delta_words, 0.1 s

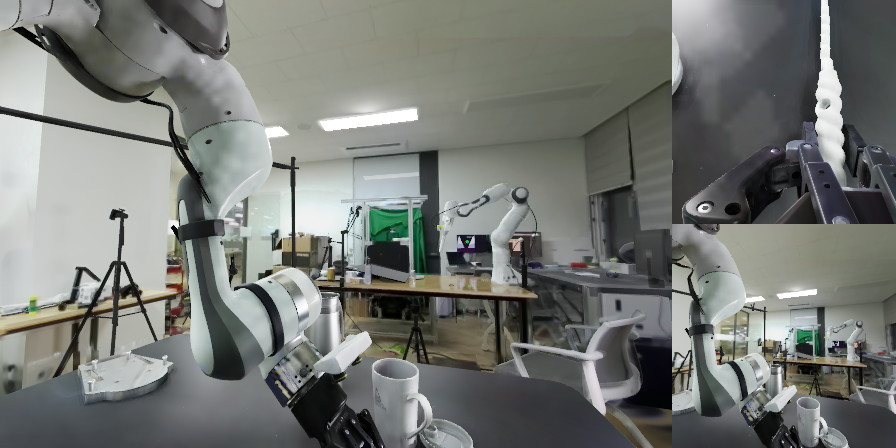R 69 326 377, 67 66 -33, -42 -3 -91, 21. Camera 353, 0 -8 100, 100 0 0

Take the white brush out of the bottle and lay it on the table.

R left 3 down 1 away 1 tipaway 1 close 21
